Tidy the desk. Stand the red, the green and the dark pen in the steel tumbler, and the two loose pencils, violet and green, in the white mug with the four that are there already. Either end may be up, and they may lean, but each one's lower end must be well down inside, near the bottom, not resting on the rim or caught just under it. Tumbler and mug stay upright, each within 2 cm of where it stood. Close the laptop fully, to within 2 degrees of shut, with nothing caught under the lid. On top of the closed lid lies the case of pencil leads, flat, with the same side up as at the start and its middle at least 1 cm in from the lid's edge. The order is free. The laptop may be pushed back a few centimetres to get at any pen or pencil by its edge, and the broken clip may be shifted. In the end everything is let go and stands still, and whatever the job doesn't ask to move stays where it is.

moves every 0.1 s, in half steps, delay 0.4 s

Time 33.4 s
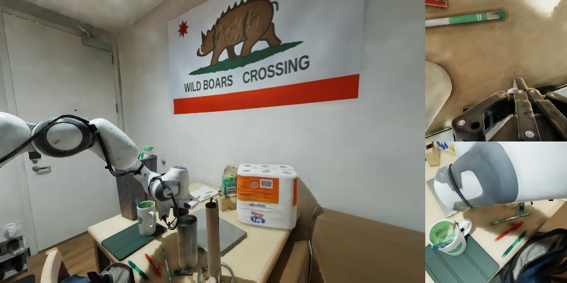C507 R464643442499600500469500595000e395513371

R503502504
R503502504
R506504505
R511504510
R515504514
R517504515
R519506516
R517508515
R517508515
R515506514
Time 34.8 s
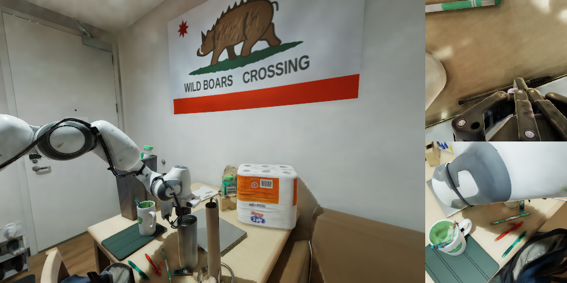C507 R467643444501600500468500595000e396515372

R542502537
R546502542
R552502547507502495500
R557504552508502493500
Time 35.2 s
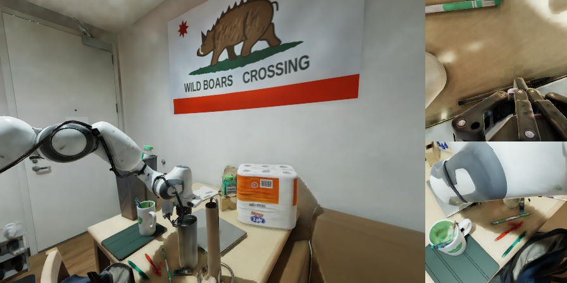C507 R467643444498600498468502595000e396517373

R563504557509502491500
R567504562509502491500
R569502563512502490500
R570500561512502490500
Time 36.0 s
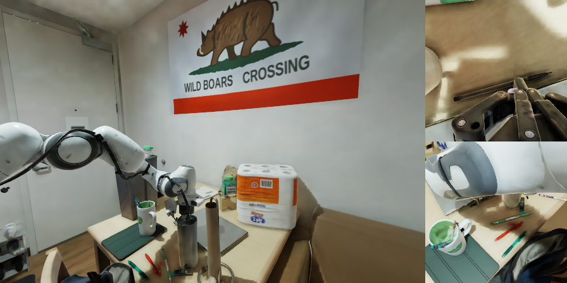C507 R469644447496600495467503594000e398523374

R558494545511504492500
R553494541511504492500
R551492537511504492500
R549492536511504492500
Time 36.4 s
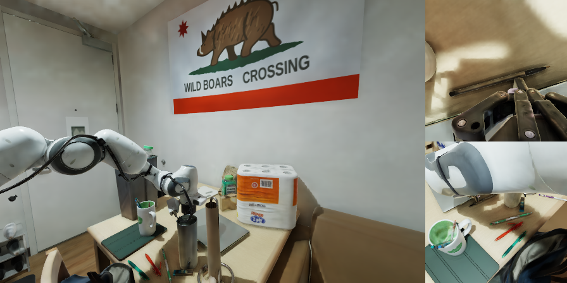C507 R472645449496600495467503594000e399526375

R547492535511504492500
R547492535512504490500
R547494535512504490500
R547494535512504490500
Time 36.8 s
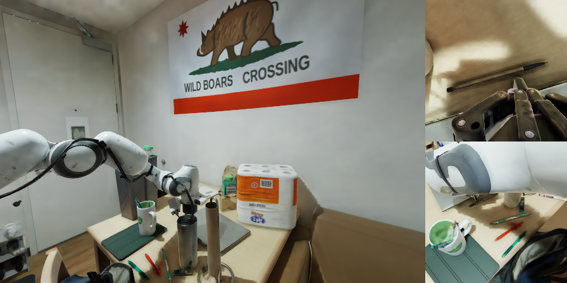C507 R472645450496600495467504594000e399528375

R547494535512504490500
R547494535512504490500
R547494535512504490500
R547494535512504490500
R547494535512504490500
R547494535512504490500
R500500500500500500500
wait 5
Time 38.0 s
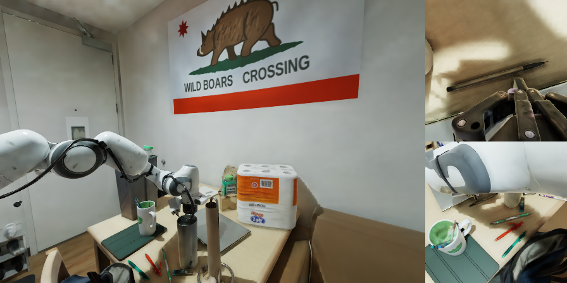C507 R472645450496600494466504594000e399528375

R493476496
R487450491502500501500
R466426474502494496500
R443406457501490494500
R417402439502484492524
R396406422499480493524
R386414403500476491522
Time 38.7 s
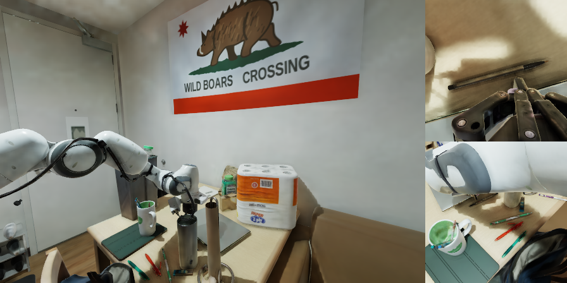C507 R473642450498600495466504594000e398524374

R384418389500474491512
R410440404500480496500
R425450401500480496500
R439458399501476494500
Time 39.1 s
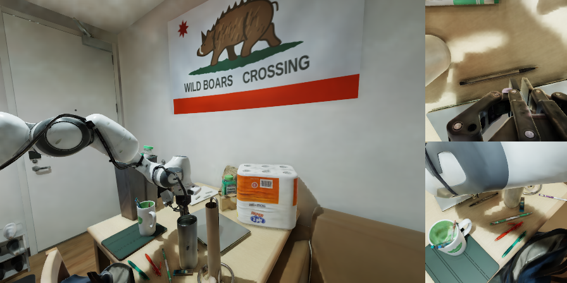C507 R463628444505600496457506590024e390506369

R450464405501476494500
R459472396501474494500
R468478391503470495500
R475482386503468495500
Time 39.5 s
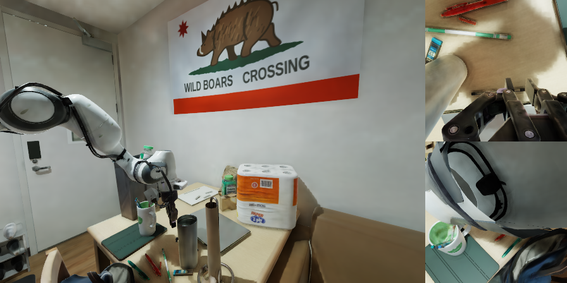C507 R454622435508600497449507586025e383493361

R488492384502468496500
R499498385502468496500
R508504387502466496500
R507502416501476498500
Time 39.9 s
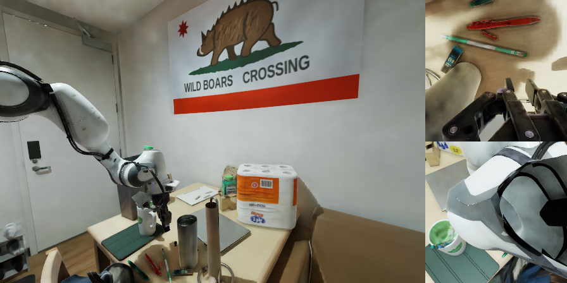C507 R450620422512599499438509578025e380485353

R517504423501474498500
R527506426499472497500
R539510419500468496500
R530508437501476498500
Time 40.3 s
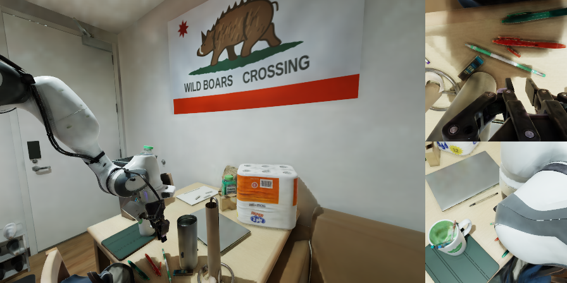C507 R452622406514599501427510567025e379481346

R537510438501474498500
R541512442501472498500
R552518439501468498500
R540516453503478499500
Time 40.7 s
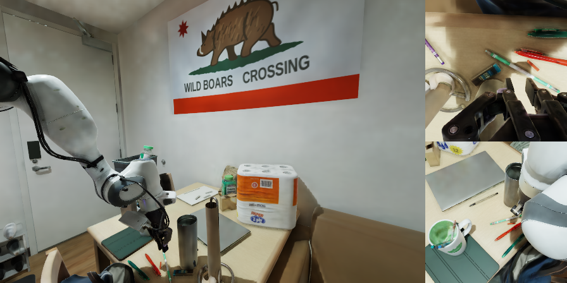C507 R457624397516599502419512558025e381480343

R548522455503476499500
R554526456503474499500
R567530453503470499500
R557524464502478501500
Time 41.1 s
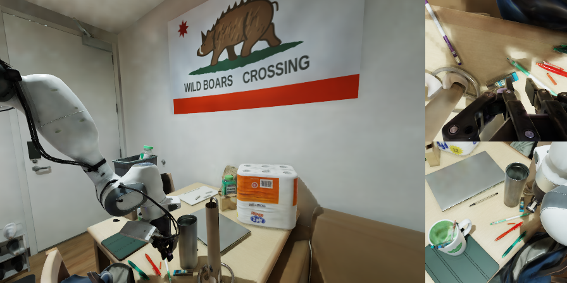C507 R464625388517599504412513546025e385481340

R564526468502478501500
R565524475503478499500
R566524478503476499500
R560524479503480499500
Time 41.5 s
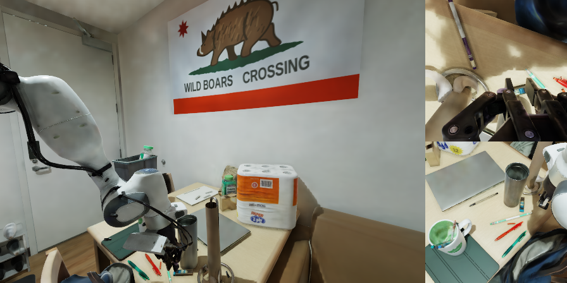C507 R471628380517598506407514533025e390483338

R554522483503484499500
R545520487503486499500
R539516493503488499500
R534514495504492500500
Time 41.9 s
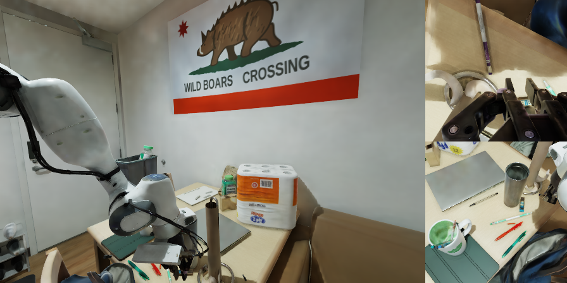C507 R478630376517598507404515522025e396485335

R531512496504492500500
R530512495504494502500
R528510494502494501500
R528510494502494501500
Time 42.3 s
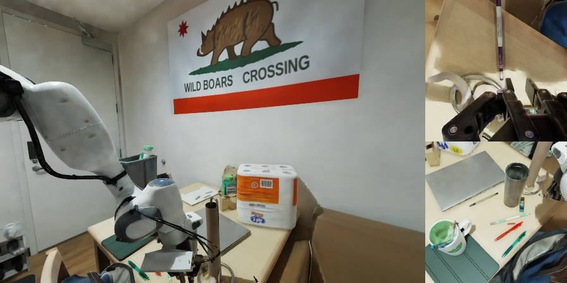C507 R483632373517598508402515516025e400488333

R522510496
R517508498
R512508499
R509506500
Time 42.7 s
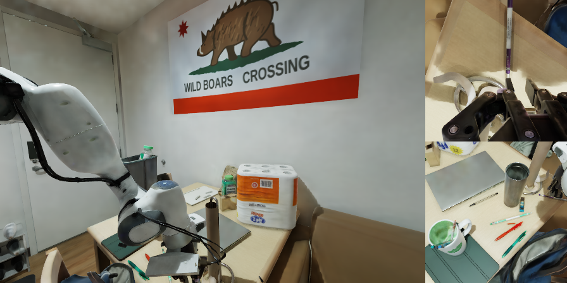C507 R486633372517598509402516513025e402489332

R508506502
R507504499
R504504500
hold
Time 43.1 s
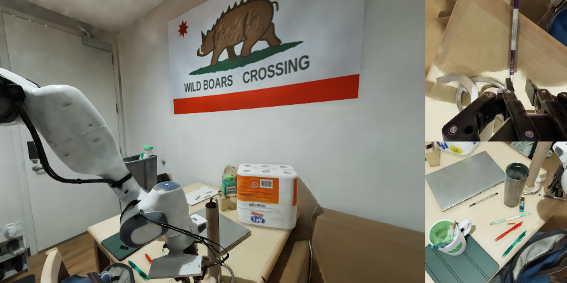C507 R487633372517598509402516511025e403490332

hold
hold
hold
hold
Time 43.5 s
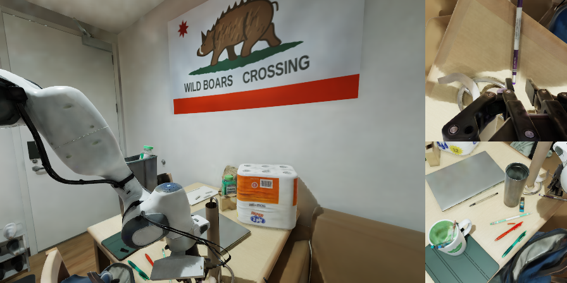C507 R488634372517598510402516512025e404490332

hold
hold
hold
hold
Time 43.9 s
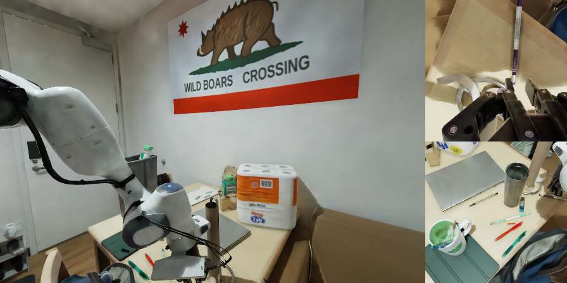C507 R488634372516598510402515511025e404491332

hold
R503514499
R504530500500498500500
R504530500
R506538501
R511540501
R512536502
R514534503503498495500
R516530504504498493500
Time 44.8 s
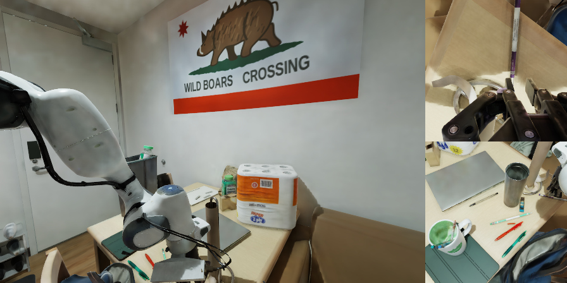C507 R487637372514598510401513511025e405492332

R514528503504498493500
R513522505503500495500
R513518505503500495500
R512514506503500495500
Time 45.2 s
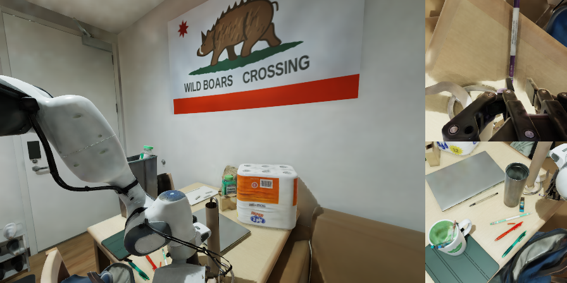C507 R487641372514599509401513510025e407494333

R512514506503500495500
R511514505503500495500
R511516505503500495500
R511516505503500495500
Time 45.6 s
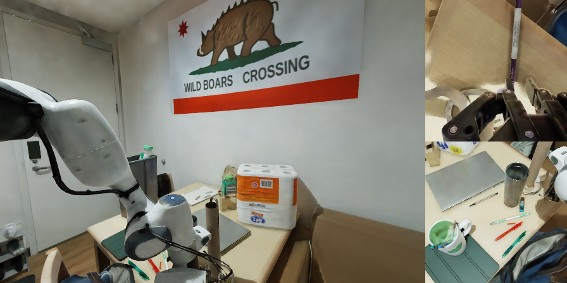C507 R488643371513599510401513510025e409496333

R512514504504500493500
R512512504502500492500
R512510504501500494500
R509508505501500494500
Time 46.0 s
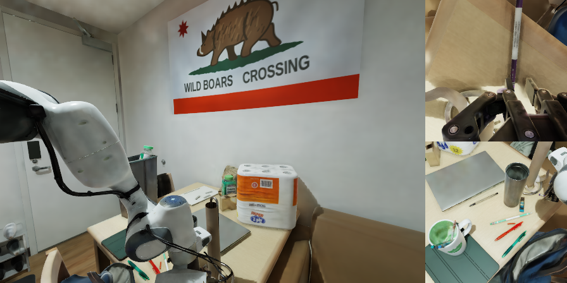C507 R488644371513599510401512510025e409497333

R510506503501500494500
R510506503501500494500
R507506504
R504506502
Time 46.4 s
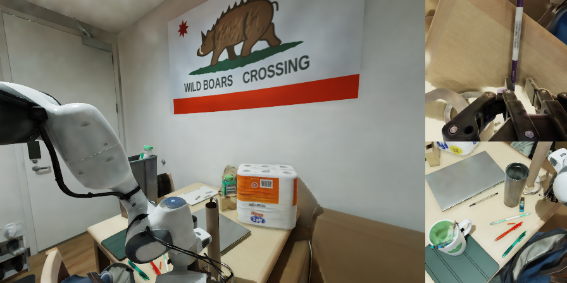C507 R488645372514599510401513510025e410497334

R502504501
hold
R499504497
R499504497
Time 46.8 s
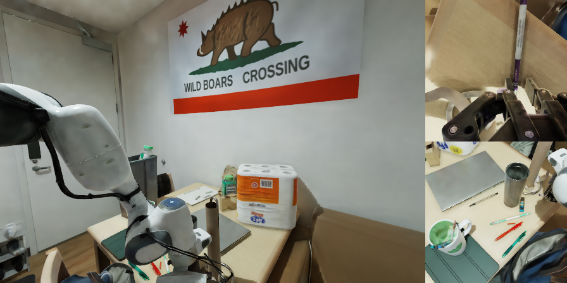C507 R489645372516598511402515510025e410498334

R499504497
R499504497
R497504496
R497504496
